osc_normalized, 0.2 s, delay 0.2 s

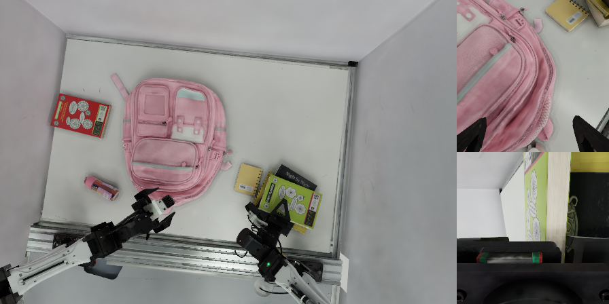R 232 -313 108, 82 -32 -48, -46 14 -88, 64. L 209 87 140, 44 -44 -78, -77 -63 -8, 96. Camera 357 -126 1174, 4 1 -100, 10 -99 -1

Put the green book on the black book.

[-0.059, 0.018, 0.005, 0.011, 0.005, -0.007, -0.38, 0.000, 0.000, 0.000, 0.000, 0.000, 0.000, -1.00]
